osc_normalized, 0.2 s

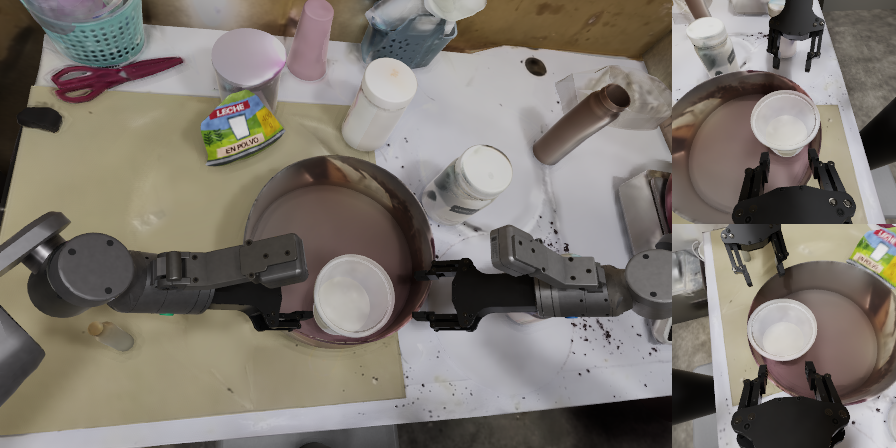R 272 -51 155, 16 74 -65, 97 -22 -2, 48. L 284 112 150, 3 -83 -56, -100 -4 0, 48. Camera 161 197 695, 36 -23 -90, -10 -97 21

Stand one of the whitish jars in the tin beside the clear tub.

[0.153, -0.126, 0.174, 0.028, -0.020, -0.044, -0.29, 0.106, -0.133, 0.101, -0.027, 0.010, -0.036, -0.30]
